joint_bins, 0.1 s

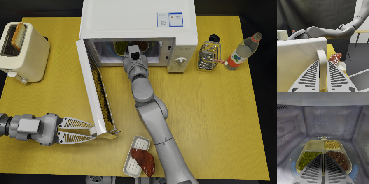R joints -42 -1 -24 -74 17 -34 -13, 663 -20 84, 89 19 -43, 21 -98 0, 4. L joints 56 71 31 -99 -52 -7 -71, 256 94 182, -4 -95 -31, -100 4 0, 23. Base. Camera 205 -84 797, 31 4 -95, 2 -100 -3

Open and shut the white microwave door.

128 128 128 130 128 130 129 0 128 128 128 128 128 128 128 0 128 128 128
